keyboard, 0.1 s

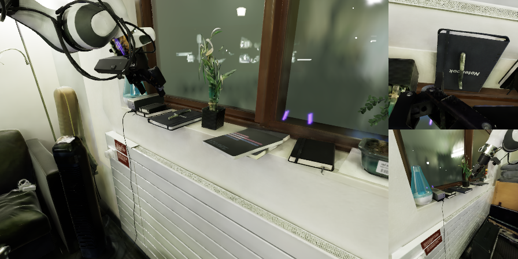R -144 136 722, 27 88 39, -82 0 57, 88. Camera 264, -1 35 94, 100 2 0

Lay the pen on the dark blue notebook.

> x1
